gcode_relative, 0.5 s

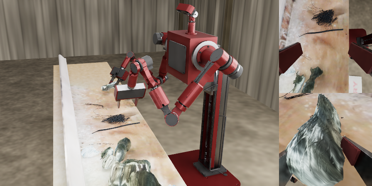R 342 -613 61, 60 23 -76, 38 -93 1, 62. L 463 152 205, -1 -50 -87, -100 3 -1, 92. Camera 942 1678 855, -32 -88 -34, -94 34 0

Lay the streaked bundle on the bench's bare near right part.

T1 G91 G1 X0.6 Y-0.4 Z-23.4 A0.0 B0.0 C0.0 S20.6
T2 G91 G1 X0.0 Y0.0 Z0.0 A0.0 B0.0 C0.0 S91.8
